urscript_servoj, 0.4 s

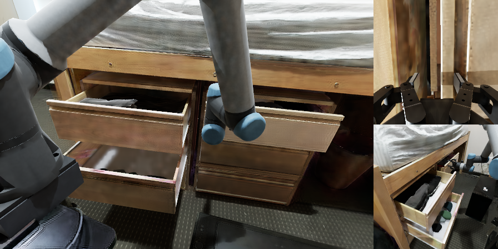R joints -230 -35 103 -68 35 -90, 666 -268 -454, 100 9 -1, -1 1 -100, 55. Camera -135 -374 -128, 83 28 -49, 34 -94 4
servoj([-4.0111, -0.6062, 1.7990, -1.1832, 0.6131, -1.5726])
rq_move(90)

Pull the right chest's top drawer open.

servoj([-4.0632, -0.6257, 1.8569, -1.2251, 0.5612, -1.5745])
rq_move(91)
